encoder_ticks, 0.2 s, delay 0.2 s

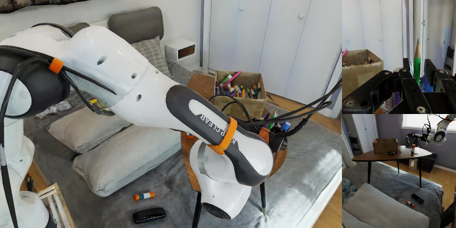R joints -30 21 -4 -118 127 108 37, 697 -247 147, 95 28 12, 29 -96 -3, 23. Camera 131 -523 575, 47 66 -58, 81 -59 -2
1703,2288,2006,702,3490,3275,2468,23

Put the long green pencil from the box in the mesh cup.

1699,2276,2000,688,3481,3269,2471,23
